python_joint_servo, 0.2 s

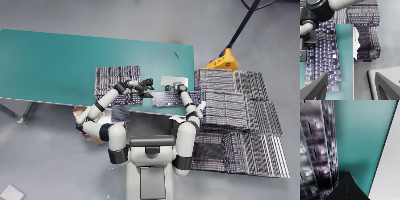R joints -33 19 -26 -58 -51 8 -56, 615 -246 11, 32 0 -95, 95 2 32, 0. L joints -37 46 -32 -124 27 35 -63, 422 -21 290, -10 -80 -59, -99 12 0, 58. Camera -192 25 1299, 48 -3 -87, -3 -100 1
right.servo_j([-0.581, 0.336, -0.450, -1.012, -0.891, 0.145, -0.985])
right.gripper.move(0.000)
left.servo_j([-0.653, 0.809, -0.560, -2.158, 0.476, 0.613, -1.106])
left.gripper.move(0.058)

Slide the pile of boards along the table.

right.servo_j([-0.552, 0.365, -0.473, -1.036, -0.869, 0.162, -0.999])
left.gripper.move(0.059)
